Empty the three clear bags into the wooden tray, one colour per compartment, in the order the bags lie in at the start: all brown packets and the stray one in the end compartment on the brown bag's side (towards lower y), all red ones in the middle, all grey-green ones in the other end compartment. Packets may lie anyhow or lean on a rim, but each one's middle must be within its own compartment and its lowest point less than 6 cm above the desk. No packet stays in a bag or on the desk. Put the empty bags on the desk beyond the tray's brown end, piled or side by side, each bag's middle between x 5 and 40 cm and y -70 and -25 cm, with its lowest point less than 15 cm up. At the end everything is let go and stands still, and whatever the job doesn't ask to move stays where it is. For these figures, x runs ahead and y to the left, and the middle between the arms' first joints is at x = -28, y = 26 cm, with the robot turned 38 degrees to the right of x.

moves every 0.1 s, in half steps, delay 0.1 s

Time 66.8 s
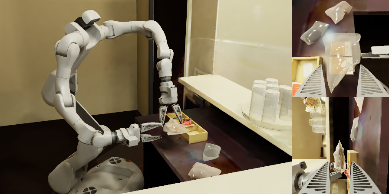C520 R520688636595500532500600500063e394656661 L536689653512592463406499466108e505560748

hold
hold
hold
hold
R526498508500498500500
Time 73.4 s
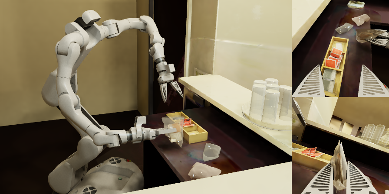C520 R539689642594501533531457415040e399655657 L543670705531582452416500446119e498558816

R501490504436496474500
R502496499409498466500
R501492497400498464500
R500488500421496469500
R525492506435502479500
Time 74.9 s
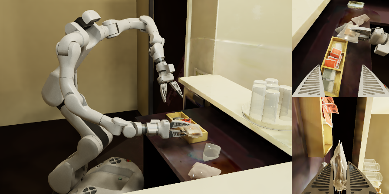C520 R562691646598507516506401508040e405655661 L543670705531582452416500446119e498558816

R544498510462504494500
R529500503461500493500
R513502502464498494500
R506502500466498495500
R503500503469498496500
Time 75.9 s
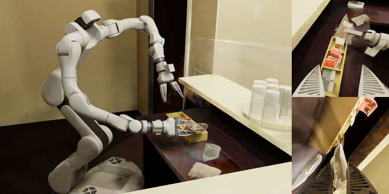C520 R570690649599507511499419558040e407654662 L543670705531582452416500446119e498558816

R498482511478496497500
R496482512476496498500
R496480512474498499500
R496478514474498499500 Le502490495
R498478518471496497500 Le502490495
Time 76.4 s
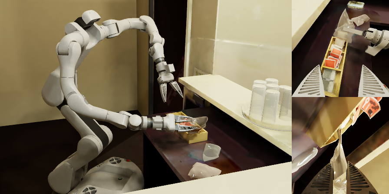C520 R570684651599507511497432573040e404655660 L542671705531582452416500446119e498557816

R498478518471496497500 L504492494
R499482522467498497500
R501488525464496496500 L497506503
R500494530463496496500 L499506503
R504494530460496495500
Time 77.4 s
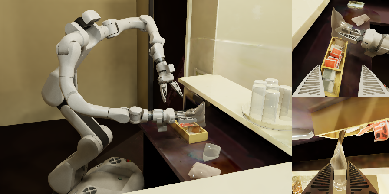C520 R570680664599507511490488599040e402654656 L543670704531582452416500446119e498556816

R503498516478498497500e505496479
R501502521473498497500
R501496521473496497500
R502494512484498497500
R501498510487498498500
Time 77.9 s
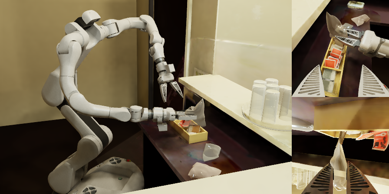C520 R571680669599507511489508599040e403654653 L543670704531582452416500446119e498556816

R500500513485498499500e507492472
R499502515485498499500e509490465
R502496506484498497500
R504494505486498496500
R501496510486498496500
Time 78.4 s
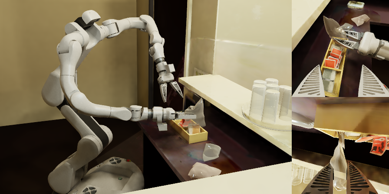C520 R570681671599507511488519598040e403652649 L543670704531582452416500446119e498556816

R501500508489498500500e510490473
R499502504e510490473
R504494494
hold
hold
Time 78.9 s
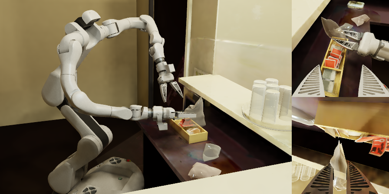C520 R570681672599507511487524596040e404651646 L543670704531582452416500446119e498556816

hold
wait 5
R502480489502502499500
R507460478
R504458471513506500500
R500470470520508501500e494494483
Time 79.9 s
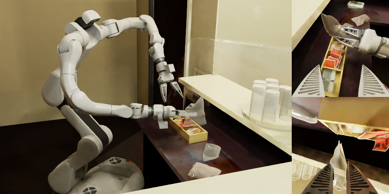C520 R571676670599507510488522597040e404651645 L543670704531582452416500446119e498556816

R491488474529510503500e487500494
R488496472533512503500
R485498471536514504500
R485500476537514504500
R485502476537516504500
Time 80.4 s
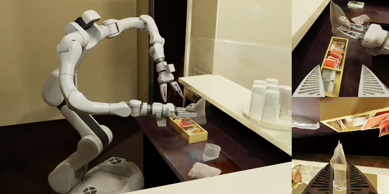C520 R570674662600509502499495600040e401651644 L543670704531582452416500446119e498556816

R485500476537516504500
R486500478537514504500
R485502476536514504500
R485506476536514504500
R486512478537514504500
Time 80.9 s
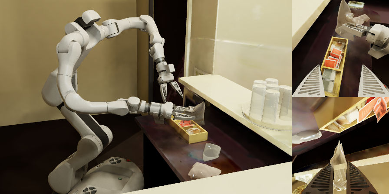C520 R567674655599514492512464593040e398653649 L543670704531582452416500446119e498556816

R486516478537516504500
R487516477537516504500
R487514477537516504500
R487514475537516504500
R487516477537516504500
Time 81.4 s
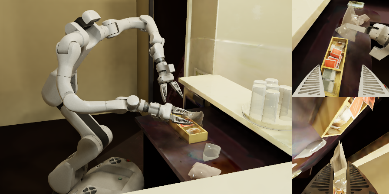C520 R564678649596522485526438574040e396654655 L543670704531582452416500446119e498556816

R487516477535516502500
R487514477535516502500
R487516475537516504500
R487516475537516504500
R487516475537516504500
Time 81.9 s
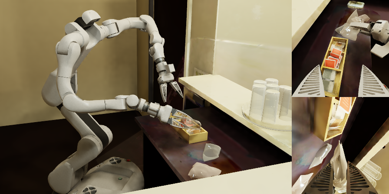C520 R562682643593531480536419547040e396656661 L543670704531582452416500446119e498556816

R487516475537516504500
R487514475537516504500
R487516475536516504500
R487516475535516502500
R486520473535514502500
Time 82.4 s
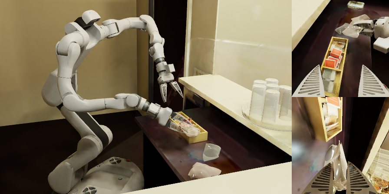C520 R559686637589541480544411514040e397656665 L543670704531582452416500446119e498556816

R485524469533514503500
R481538460522510503500
R478550455513506502500
R480544462507504502500
R483542470
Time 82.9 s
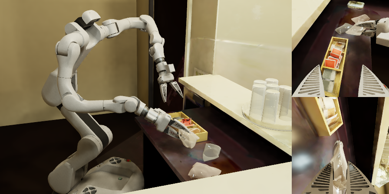C520 R556694628587546482545411492040e398656666 L543670704531582452416500446119e498556816

R487540475
R485538476
R486530479
R490520484
R492518490
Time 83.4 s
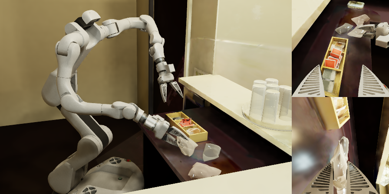C520 R553702624587547482546412491040e397656664 L543670704531582452416500446119e498556816

R495518491
R495518491
R495514493
R498510494
R498510494
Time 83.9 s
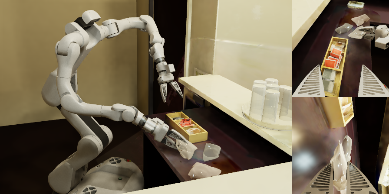C520 R553706623586547481546412491040e397656664 L543670704531582452416500446119e498556816

R499510496
R499506496
R499504498502502499516
R499504498503502501516
R499502498502500499510
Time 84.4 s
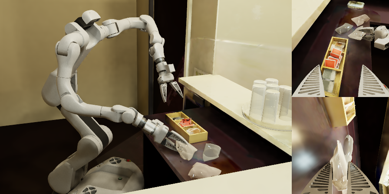C520 R552707622586547481546412491049e397656664 L543670704531582452416500446119e498556816

R501498496
R501498496
R498500494
R499500496
hold
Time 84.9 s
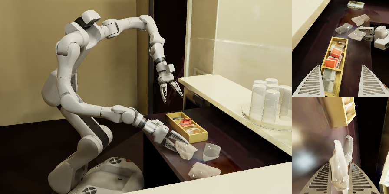C520 R553707622586547482546412490054e396656664 L543670704531582452416500446119e498556816

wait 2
R474496505
R449492512
R431488516
R425484516
R423468517
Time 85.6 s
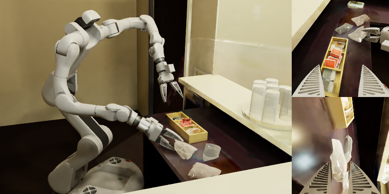C520 R544704624587546482545411491054e387656665 L543670704531582452416500446119e498556816

R422456519
R420440520
R420430520
R450460514
R480492509
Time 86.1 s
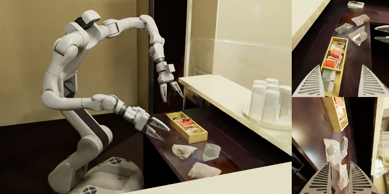C520 R526689628587546482545411491054e370653667 L543670704531582452416500446119e498556816

R494504502
hold
hold
hold
hold
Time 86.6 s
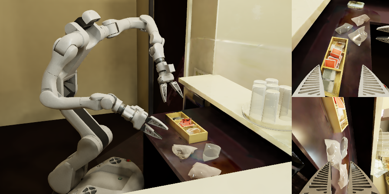C520 R525689628587546482545411490054e368652668 L543670704531582452416500446119e498556816

hold
hold
hold
hold
hold
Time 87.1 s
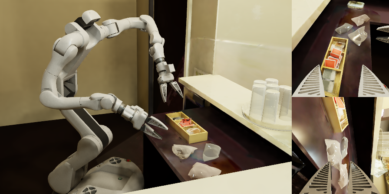C520 R524689628587547482546412490054e368652668 L543670704531582452416500446119e498556816

hold
hold
hold
hold
hold
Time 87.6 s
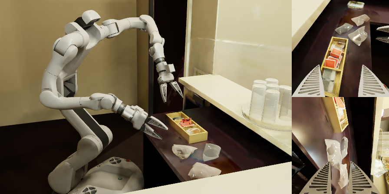C520 R524689628587547482546412490054e368652668 L543670704531582452416500446119e498556816

done
